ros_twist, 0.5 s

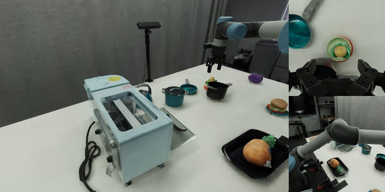R 799 -334 138, 0 1 -100, -9 -100 -1, 85. Camera 280 555 508, 71 -48 -51, -57 -82 -2

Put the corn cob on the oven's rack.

twist: {linear: {x: 0.000, y: 0.001, z: 0.000}, angular: {x: 0.00, y: 0.00, z: 0.00}}
gripper: {position: 0.085}
